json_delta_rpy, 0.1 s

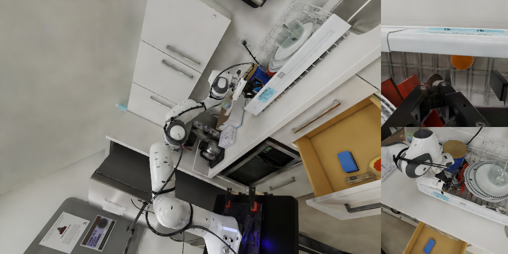R 776 -193 93, 6 -21 -97, -26 94 -22, 54. Camera -13 -764 542, 50 85 -15, 31 -34 -89

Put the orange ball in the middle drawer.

{"arm": {"position": {"x": 0.7, "y": -2.2, "z": -9.5}}}
